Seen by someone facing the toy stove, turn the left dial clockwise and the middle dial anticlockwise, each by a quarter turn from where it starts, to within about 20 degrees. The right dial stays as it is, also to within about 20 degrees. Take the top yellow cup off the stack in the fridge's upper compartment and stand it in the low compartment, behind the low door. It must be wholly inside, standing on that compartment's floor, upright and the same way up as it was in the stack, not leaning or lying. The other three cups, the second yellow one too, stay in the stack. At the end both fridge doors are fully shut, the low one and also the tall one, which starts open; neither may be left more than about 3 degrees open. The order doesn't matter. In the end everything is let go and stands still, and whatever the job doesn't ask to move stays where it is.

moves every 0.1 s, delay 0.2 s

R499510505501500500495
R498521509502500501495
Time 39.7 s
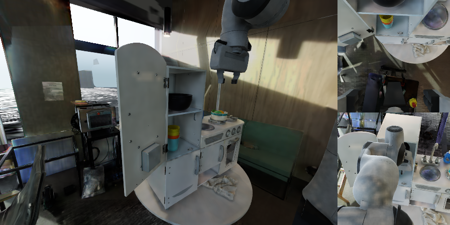C513 R560499374500600498579501561078e631414285

R497543518503501502494
R497564525504501502494
R498582532504501501495
R499593538504501501494
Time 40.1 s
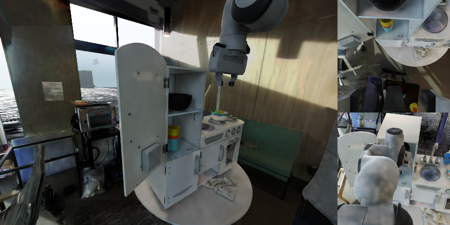C513 R558506378496600503580501560062e627412290

R499599541504501500495
R499601543504500500494
R499601544505500500494
R498601544505500500494
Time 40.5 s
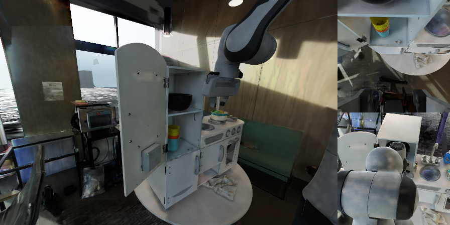C513 R556530388491599511581501558056e612409310

R496600546505500501494
R495601547505500501494
R494602547505500502494
R492603546505500503496
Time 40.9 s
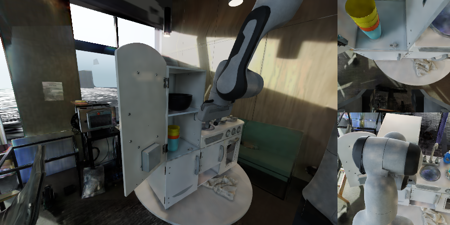C513 R555556399489598518582498557033e592416340

R490600542505500503494
R489596540506500504500
R489583533504499504507
R489571527503499504500
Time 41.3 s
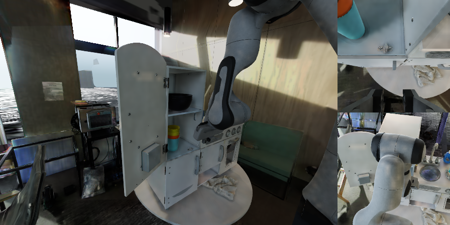C513 R553583410488596524583497556032e578437365

R490557522501498504500
R490547518501498504500
R491539515500498504500
R492536513500498504500
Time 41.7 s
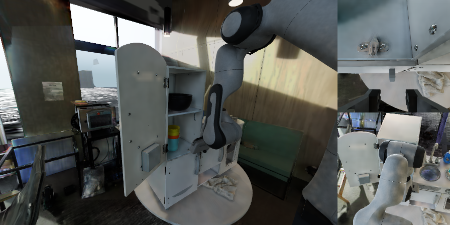C513 R551601416486596525583497556032e573456376

R494526509500498503500
R496518505
R498512503
R498507501
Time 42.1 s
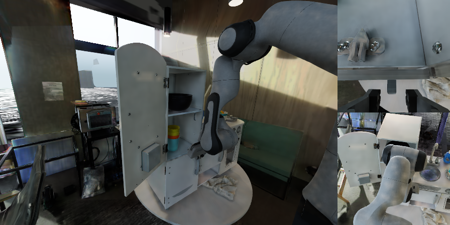C513 R549608419484595525583499556032e573464379

R499506501
R499506500
R500506500
R500505500
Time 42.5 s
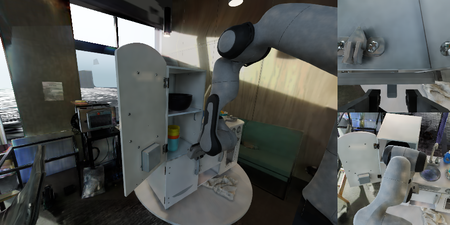C513 R549609420484595525582499557032e573465380

R500504500
hold
hold
hold
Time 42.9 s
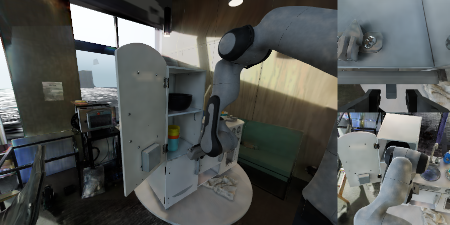C513 R549610420482595525582500557032e574467381

R500498500
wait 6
R500498499500500500495
R500498499500501500495
R500498498500501500494
R500498498500501500494
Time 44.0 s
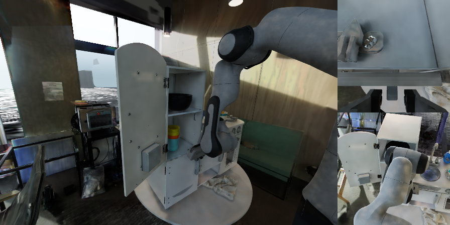C513 R549610420482595525582500558024e574467381

R502498493499504499495
R505499488498507498494
R509499475496514497495
R513498463494520496494
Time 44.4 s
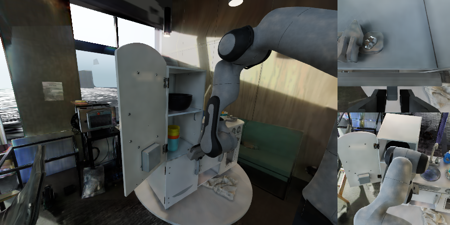C513 R549611419482595525582500557016e574467381

R516498449492527496500
R516498439490531496500
R511498433490534497500
R507497430491535498500
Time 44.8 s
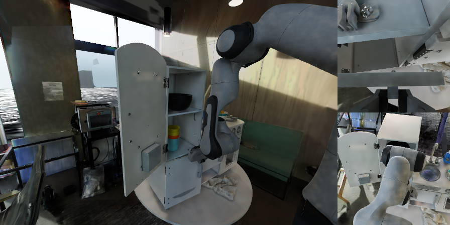C513 R553611409490597522592501539012e570465378

R500497430492536499500
R495497432494536499500
R489497434496536499500
R484497436497535500500
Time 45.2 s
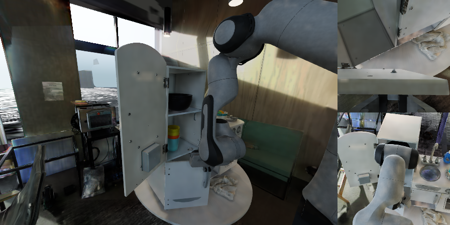C513 R555611389498599516600501506012e563463372

R478497439499535500500
R474497442501535500500e460499460
R469497447502535499500e457498451
R466497449502534499500
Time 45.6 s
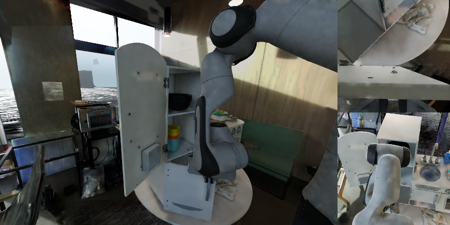C513 R549611371503599511596500472012e554462364

R463497454502533499500
R462497459501531500500
R468498468501525500500
R473498475500521500500e476490442
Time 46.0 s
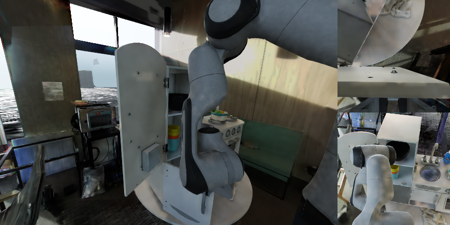C513 R540611356508599512582501443012e544462350

R483498485500514500500e484491456
R492498493500509499500
R498498497500506499500
R500498499499505500500e499496493
